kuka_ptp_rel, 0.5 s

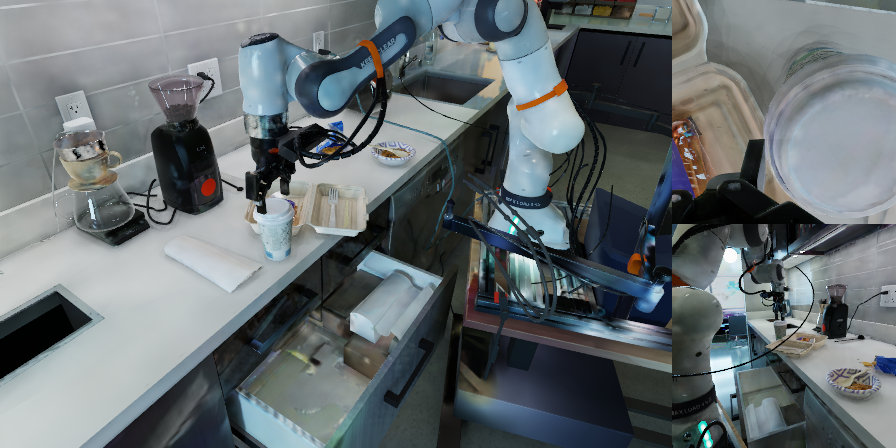R joints 21 28 18 -88 -10 116 50, 557 408 140, 1 0 -100, 15 99 0, 85. Camera 173 1139 630, 26 -79 -56, -95 -31 0

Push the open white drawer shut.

PTP_REL {A1 0.18, A2 -1.70, A3 0.28, A4 4.20, A5 0.73, A6 -5.79, A7 -0.48}
